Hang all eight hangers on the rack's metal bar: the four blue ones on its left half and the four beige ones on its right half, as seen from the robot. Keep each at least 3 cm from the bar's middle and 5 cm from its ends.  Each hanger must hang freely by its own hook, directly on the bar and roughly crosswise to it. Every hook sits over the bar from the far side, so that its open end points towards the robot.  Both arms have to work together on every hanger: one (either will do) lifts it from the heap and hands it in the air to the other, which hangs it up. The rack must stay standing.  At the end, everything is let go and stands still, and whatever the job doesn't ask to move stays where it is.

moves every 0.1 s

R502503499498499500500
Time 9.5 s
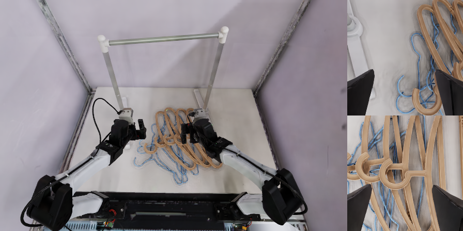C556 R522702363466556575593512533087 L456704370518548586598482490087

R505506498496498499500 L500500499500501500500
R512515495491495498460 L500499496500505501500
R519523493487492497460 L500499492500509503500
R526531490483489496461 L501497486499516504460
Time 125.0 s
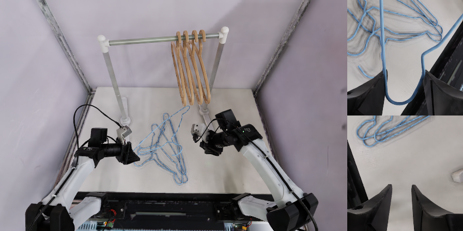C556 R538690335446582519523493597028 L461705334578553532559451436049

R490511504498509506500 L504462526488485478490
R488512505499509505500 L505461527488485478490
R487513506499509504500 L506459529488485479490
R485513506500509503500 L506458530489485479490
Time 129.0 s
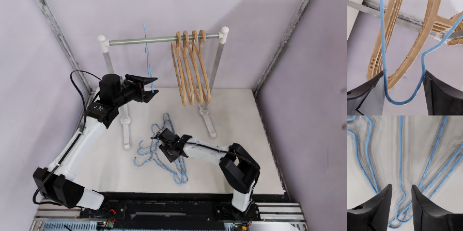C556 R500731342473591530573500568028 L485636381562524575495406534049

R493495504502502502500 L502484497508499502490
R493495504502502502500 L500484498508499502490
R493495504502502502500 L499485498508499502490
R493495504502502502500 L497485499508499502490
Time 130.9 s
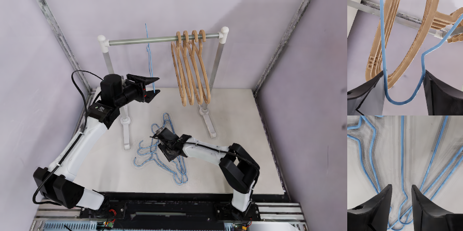C556 R498729343471590532575500567028 L486635381562522575495405532049

L497488499506499502490
L497488498506499502490
L497487498506499501490
L497487498506499501490
L497487498506499501490
L497487498506499501490
L497488498506499501490
L498488497505500501490
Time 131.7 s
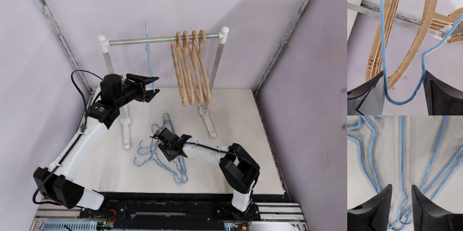C556 R498729343471590532575500567028 L486635382561521576496405530049

L498489497504500501490
L498490497504500501490
L498490497503500500490
L498490497503500500490
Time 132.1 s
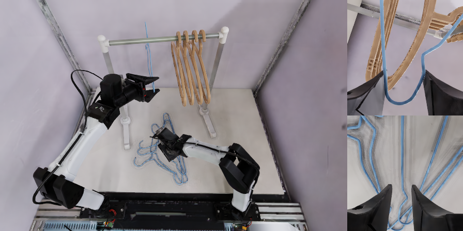C556 R498730343471590532575500567028 L486635382561521576496405529049

R500502501 L499489496503500500490
R499503501 L499487495504501500490
R497508503 L500481494506501500490
R495511505 L500474493508502499490
R494514506 L500471491511502498490
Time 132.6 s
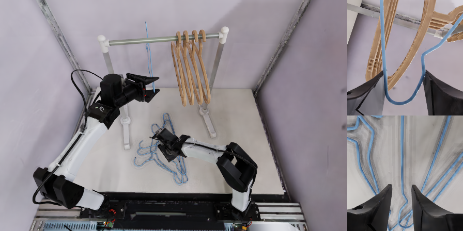C556 R498733343472591531575500567028 L486634381561521576497404528049

R493515508 L500469490513502498490
R493513508 L502477487512502498490
R493511508 L505488485510502499490
R494506508 L508501485507502499490
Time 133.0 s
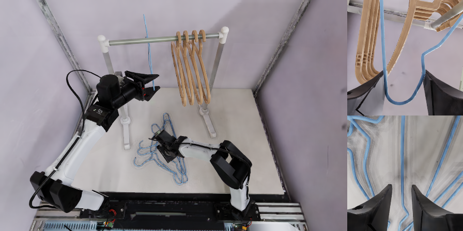C556 R496738344473591531575500567028 L487629378563512577495402519049

R495503507 L510509488505501500490
R496500506 L509511491504500500490
R497498505 L508510492504500500490
R497497504 L505510493503500500490
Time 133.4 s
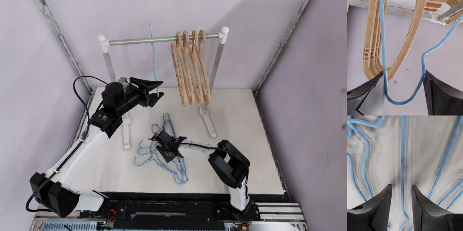C556 R496739345472591531575500567028 L491634375565511575495402518049

R498497504 L503510494503499500490
R498497504 L501511495
R499497504 L501513495
R498497503 L500508497
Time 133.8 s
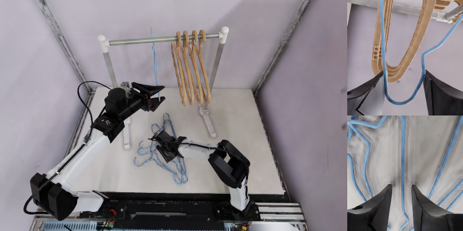C556 R496739345472591532575500567028 L492639373565511575496402518049

R498497503 L500507498502500500490
R499497503 L499505498
R499497504 L499507498501500500490
R499497504 L499506498
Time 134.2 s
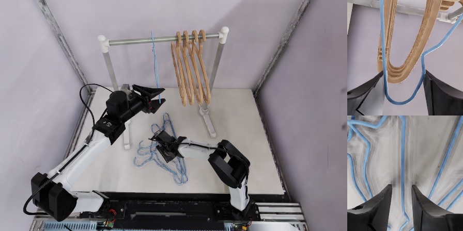C556 R496739345472591532575500567028 L492641373565511576496402518049

R499497503 L499505498
R499497503 L499505497500500501490
R498497503 L499507497
R499497503 L500507497
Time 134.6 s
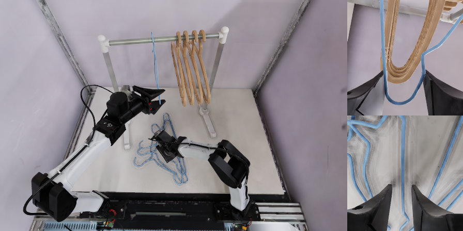C556 R496739345472591532575500567028 L492643373565511576496402518049

R499497503 L500507497
R499497504 L500504498
R499497504 L499501498
R499497503 L498500498
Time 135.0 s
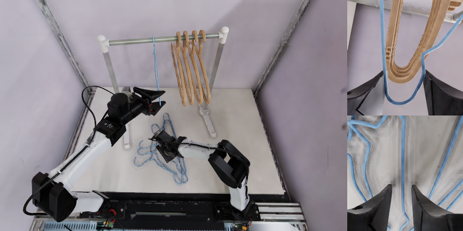C556 R496739345472591532575500567028 L492644373565512575496402519049

R499497503 L498500498
R498497503 L498500499
R499497503 L499500499
R499497503
R499497504
R499497504
R499497503
R499497503
R499497503
R499497503
R499497503
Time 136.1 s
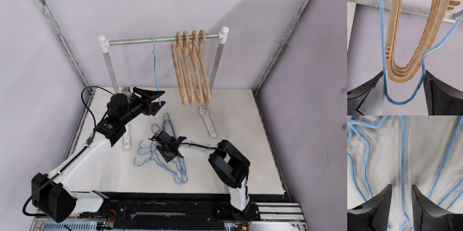C556 R495739345472591532575500567028 L492644372565511576497402518049

R498497503
R498497503
R498497503
R498497503
R498497502
R498498502
R499498501
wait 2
R499499501
hold
R499499501500499500472 L500501500499500500537
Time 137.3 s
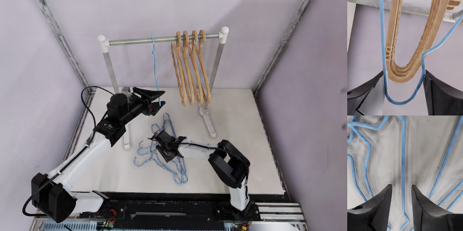C556 R495739345472590532575500567023 L492644372565511576497402518050

R499499501499499500472 L500501500499500500537
R499499501499499500483 L500503499499500500534
L499504499
R501498499 L494504493
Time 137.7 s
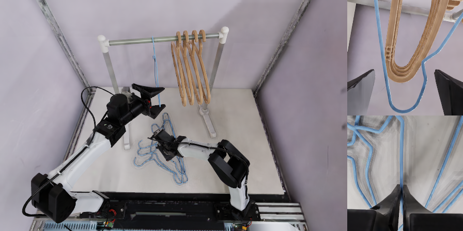C556 R494738346471590532575500567003 L492644372565511576496402518085

R502496499 L489504486
R502488498 L479504477501502502500
R503481498 L473503470502504504500
R504482498 L479505478501504504500
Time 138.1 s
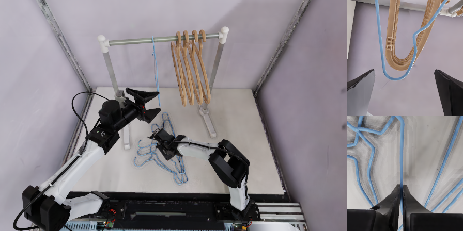C556 R494736346472590532575500567003 L486643365564508576497401513085

R505473496 L482512480503508508500
R507464495500497499498 L486522481504512512500
R510458491500492500498 L485532481506515517481
R512455489500486501498 L485531480508518519481
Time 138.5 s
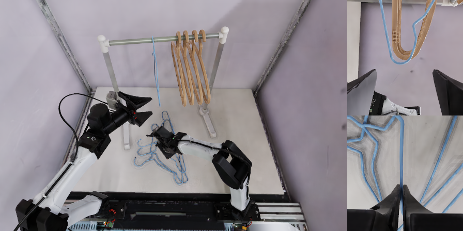C556 R495730345472591530573500569003 L479645361568508573506400504074

R517462484500479500498 L490528477511521520486
R522471481499475499498 L492529477511522520500
R525478478499471498498 L493532477511522520500
R528484475498469497498 L493533477511522520500
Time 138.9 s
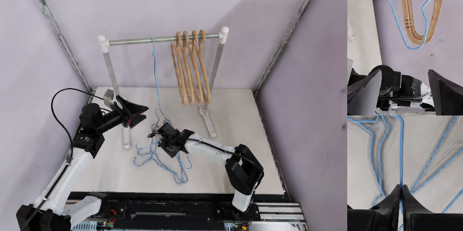C556 R498721342465590526557499582003 L474650356577511563524404487067

R529487472497468496498 L493533477511523520500
R528487471497468497498 L493533477511523520500
R527488471497467497498 L492534477511522520500
R528488470497467497498 L492532478511522519500
